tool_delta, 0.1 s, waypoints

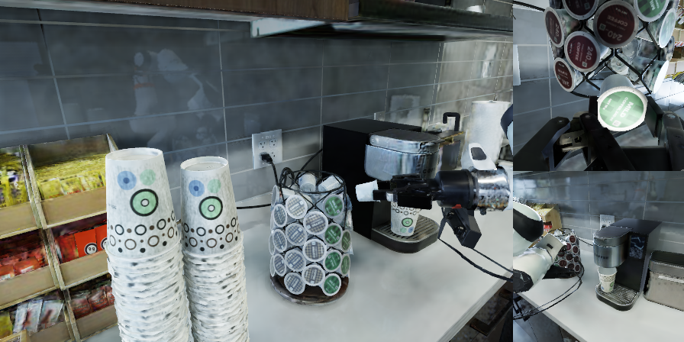R 251 256 602, -94 12 31, -31 0 -95, 47. Camera 514, -1 32 95, 100 4 0

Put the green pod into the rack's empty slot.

R504499518499501500490
